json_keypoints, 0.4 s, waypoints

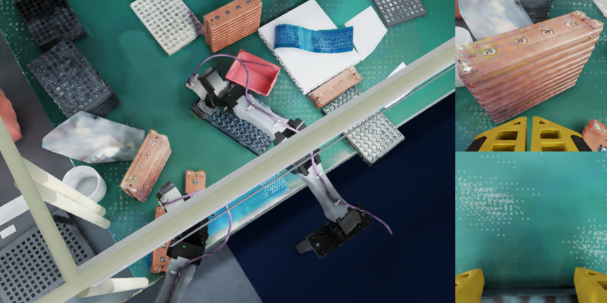R 600 -168 25, 52 21 -83, 37 -93 0, 65. L 354 95 156, 90 8 -42, 8 -100 -2, 0. Camera 58 72 1349, 25 -16 -96, -53 -85 0
{"right": {"points": [537.5, -192.7, 124.8, 584.0, -128.0, 25.5, 615.9, -207.1, 25.5]}, "left": {"points": [245.4, 84.8, 206.8, 354.6, 84.8, 156.1, 352.9, 104.8, 156.5]}}

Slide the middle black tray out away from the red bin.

{"right": {"points": [558.4, -188.4, 124.1, 600.1, -122.6, 23.2, 634.5, -201.7, 22.7]}}
